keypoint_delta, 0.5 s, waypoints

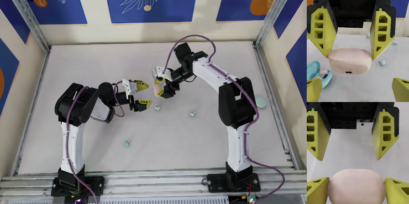R 8 838 560, -75 66 -10, -16 -3 99, 60. L -35 857 542, 98 0 18, 18 -2 -98, 75. Camera 959, -1 86 51, 100 2 0

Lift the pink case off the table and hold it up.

R499498498495487493495495484 L500500500501500496499500504
